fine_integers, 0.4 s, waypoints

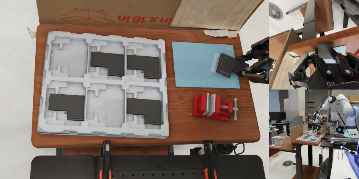R 569 -287 17, 20 50 -84, -92 38 0, 43. Camera 148 200 851, 38 -19 -91, -9 -98 16
56878,-28726,1659,-14668,21940,4312,4350

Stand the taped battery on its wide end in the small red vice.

56721,-28669,3343,-14908,22257,4028,351
